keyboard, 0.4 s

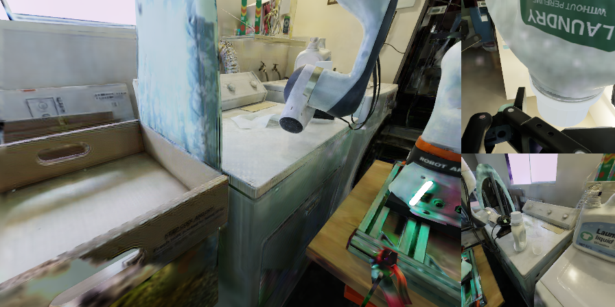R 344 48 769, 51 -37 78, -82 5 56, 88. Camera 247, 0 46 89, 100 1 0

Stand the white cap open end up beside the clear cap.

> d1 w1 x1
